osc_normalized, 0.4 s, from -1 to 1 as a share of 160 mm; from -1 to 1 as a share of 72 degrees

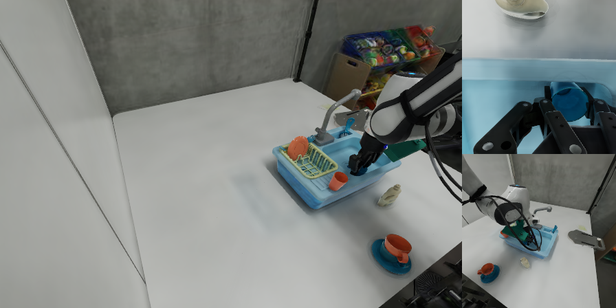R 558 -119 83, -1 1 -100, 3 100 1, 40. Camera 285 537 640, 66 -36 -66, -47 -88 2

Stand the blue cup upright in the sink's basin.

[-0.001, -0.002, 0.000, 0.000, 0.000, 0.000, 0.98]
